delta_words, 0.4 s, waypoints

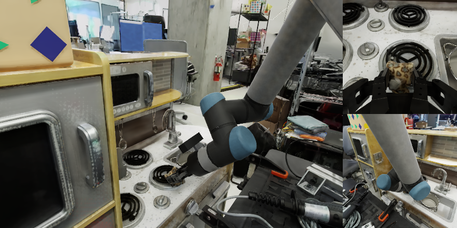R 30 438 546, -55 72 41, 60 0 80, 37. Camera 548, 1 36 93, 100 -4 0

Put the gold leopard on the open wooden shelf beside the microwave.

R right 1 up 84 away 18 tipaway 1 cw 1 tipleft 2 close 37
